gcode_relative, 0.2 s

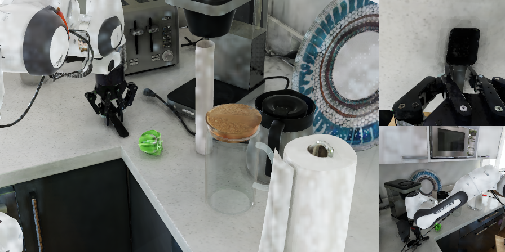R 656 202 15, 0 0 -100, 87 -50 0, 34. Camera -413 -708 841, 72 46 -52, 53 -85 0

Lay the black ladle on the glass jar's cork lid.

G91 G1 X-0.2 Y-0.2 Z0.4 A0.0 B0.0 C0.0 S30.5
